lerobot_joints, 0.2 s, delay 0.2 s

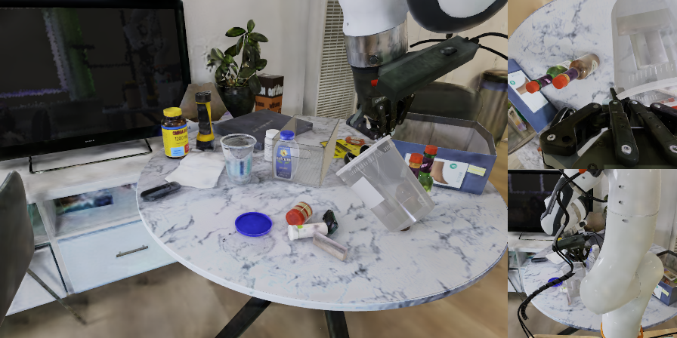R joints 30 -3 -13 -142 -25 128 50, 419 64 232, -8 -34 -94, 26 90 -35, 6. Camera 152 596 460, 69 -56 -46, -63 -77 1
{"j1.pos": 30.4, "j2.pos": -2.8, "j3.pos": -13.4, "j4.pos": -142.0, "j5.pos": -25.0, "j6.pos": 128.1, "j7.pos": 50.5, "grip.pos": 6}

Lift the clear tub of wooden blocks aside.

{"j1.pos": 28.5, "j2.pos": -0.2, "j3.pos": -18.7, "j4.pos": -132.7, "j5.pos": -22.9, "j6.pos": 139.2, "j7.pos": 32.8, "grip.pos": 0}
